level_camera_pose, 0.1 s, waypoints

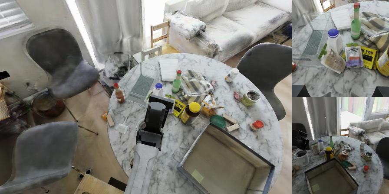R 43 609 267, 19 60 77, 95 8 -29, 38. Camera 771, -1 85 53, 100 1 0
R511652317519560577595508471038

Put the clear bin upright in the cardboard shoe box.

R510649328525555580594506466031
